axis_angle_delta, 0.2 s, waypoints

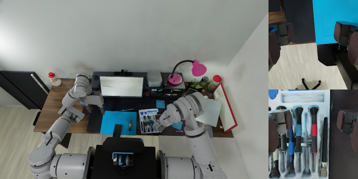R 482 -238 33, 39 6 -92, 8 -100 -3, 101. L 440 271 207, 0 0 -100, -13 -99 0, 94. Camera -104 -39 1334, 57 1 -82, 3 -100 1

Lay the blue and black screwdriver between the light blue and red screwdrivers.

right position: 0.0 0.0 -0.1; gripper: 10.1
left position: 0.0 0.0 0.0; rotation: 0.40 -0.76 -0.51 0.5; gripper: 9.8
